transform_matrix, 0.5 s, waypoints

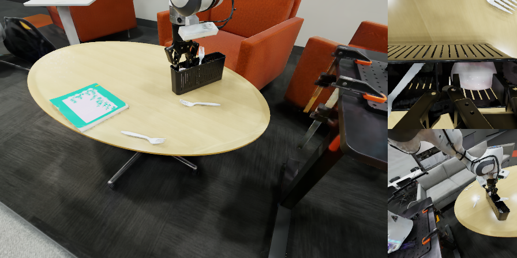R 707 -9 98, 1 1 -100, 46 89 1, 46. Camera 359 611 454, 30 -65 -70, -89 -45 3
matrix: -0.886 0.463 0.007 0.707 0.463 0.886 0.011 -0.009 -0.001 0.013 -1.000 0.098; gripper: 0.046

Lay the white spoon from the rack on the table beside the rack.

matrix: -0.890 0.456 0.002 0.701 0.456 0.890 0.003 -0.015 -0.001 0.004 -1.000 0.103; gripper: 0.052
